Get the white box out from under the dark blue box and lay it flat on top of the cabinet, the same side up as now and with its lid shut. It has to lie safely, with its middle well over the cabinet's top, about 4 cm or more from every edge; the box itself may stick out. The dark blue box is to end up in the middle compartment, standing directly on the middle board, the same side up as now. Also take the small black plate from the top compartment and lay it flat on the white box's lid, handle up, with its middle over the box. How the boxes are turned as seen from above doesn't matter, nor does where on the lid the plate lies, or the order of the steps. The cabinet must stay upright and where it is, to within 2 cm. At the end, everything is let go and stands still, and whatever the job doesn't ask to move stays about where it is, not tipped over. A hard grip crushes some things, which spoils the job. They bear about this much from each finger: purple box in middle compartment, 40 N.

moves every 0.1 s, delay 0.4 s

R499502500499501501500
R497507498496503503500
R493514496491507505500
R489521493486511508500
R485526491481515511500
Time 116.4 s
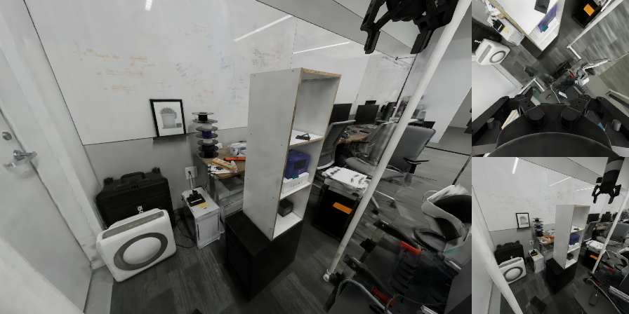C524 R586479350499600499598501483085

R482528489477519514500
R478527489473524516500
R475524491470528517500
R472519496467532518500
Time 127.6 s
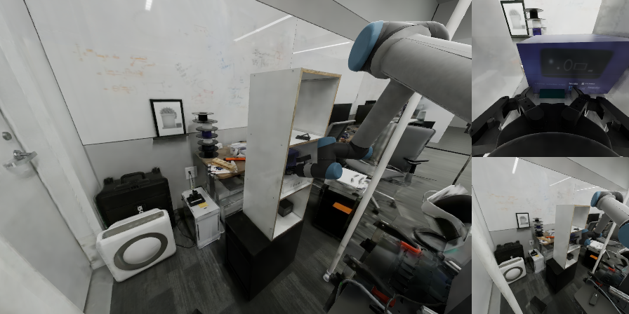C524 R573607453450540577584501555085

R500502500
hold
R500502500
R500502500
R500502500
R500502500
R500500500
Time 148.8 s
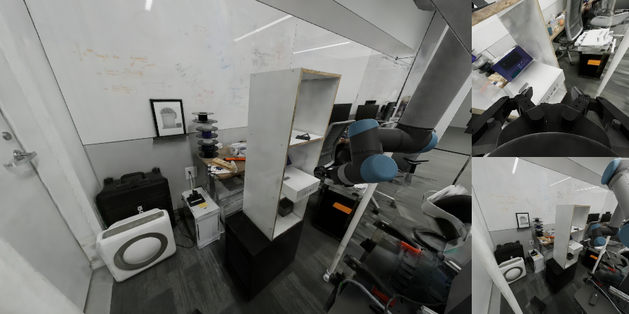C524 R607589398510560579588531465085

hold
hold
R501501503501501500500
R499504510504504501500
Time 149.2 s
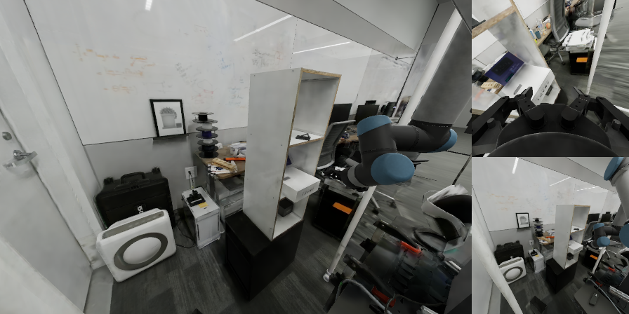C524 R611587390517561577584532456085

R496509519508508502500
R491513527513511504500
R485517531518514507500
R478519531523516511500
R470523526527517515500
R465525517530517518500
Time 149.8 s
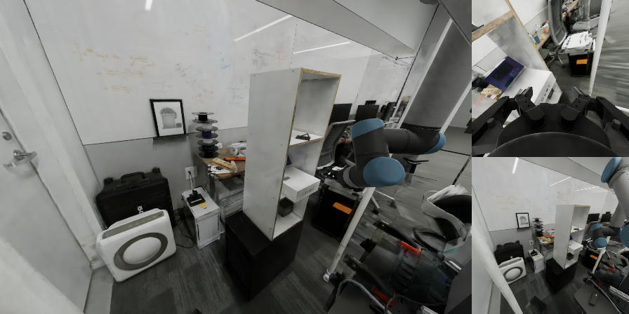C524 R611588395521556580580537453085

R460529506531516522500
R459532493531514525500
R461535482530512528500
R465537473528511528500
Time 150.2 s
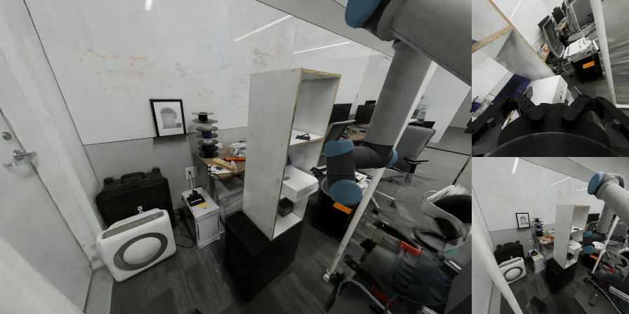C524 R602595405532535588563562453085

R471537469525509527500
R477534468521507523500
R485528473516505518500
R491518482509503511500
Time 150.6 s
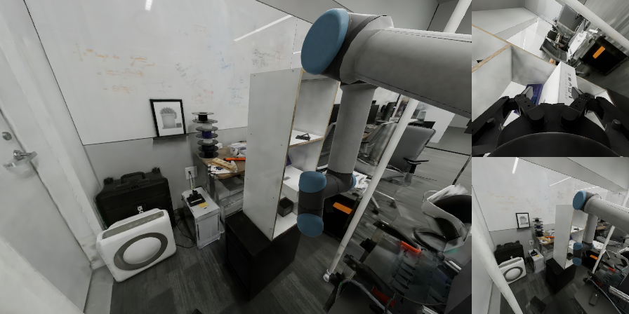C524 R588606403541511591531592475085

R496509491504501505500
R498503497
R499502499
R500502499
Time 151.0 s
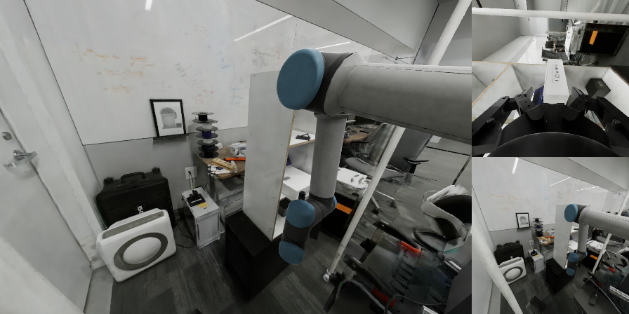C524 R581617393548500588503600498085

R500502499
R500502499
hold
hold
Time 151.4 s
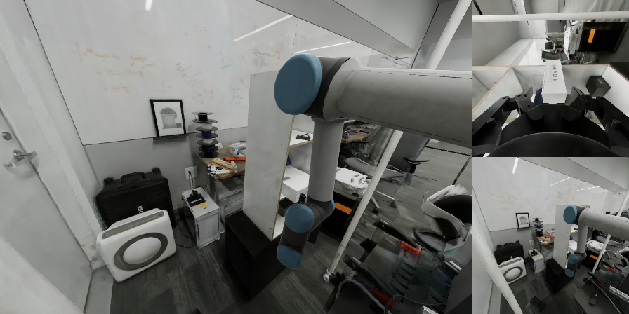C524 R580618392548500588500600501085

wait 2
R500500506
R500501512
R501501517
R502500517
R502500516
R502500516
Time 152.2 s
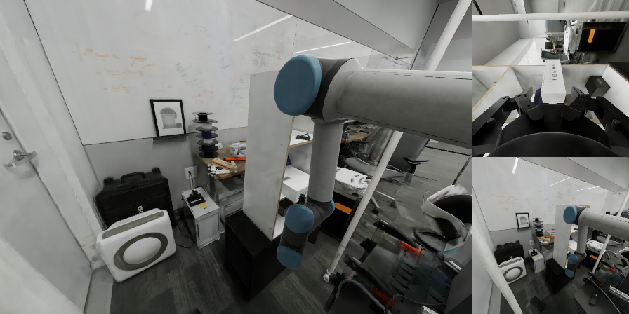C524 R580618392548500588500600500085

R502499515
R502499511
R502499510
R501499511
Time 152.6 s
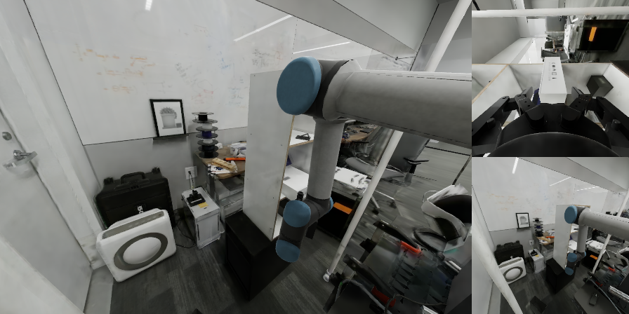C524 R580619398548500588500600500085

R502499512
R501499510
R502498509
R502498509
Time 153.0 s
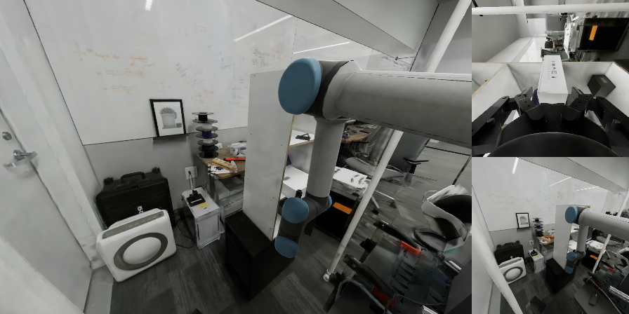C524 R580619401548500588500600500085

R502498509
R501499508
R501498507
R502498507
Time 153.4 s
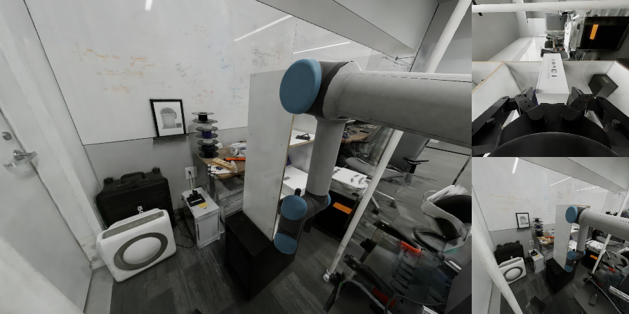C524 R580619404548500588500600500085

R502499507
R501499506
R501499505
R502499504
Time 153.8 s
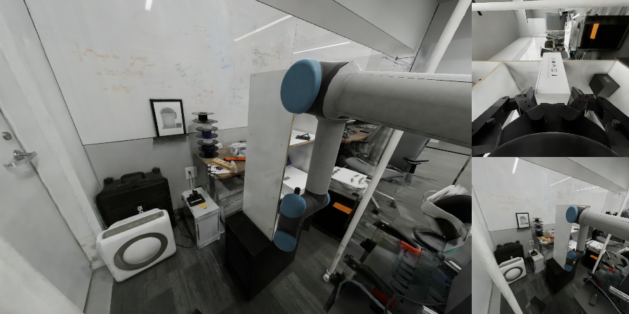C524 R581619407548500588500600500085

R502499505
R502499505
R502499505
R502499504
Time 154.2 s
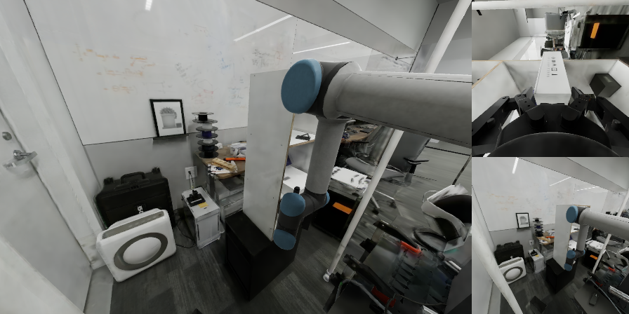C524 R581619408548500588500600500085

R501499504
R501499504
R502499505
R502499505
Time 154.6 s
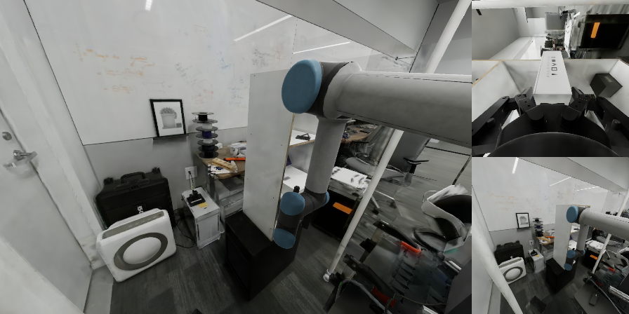C524 R581619409548500588500600500085

R502499505
R502499503
R502499502
R502499502
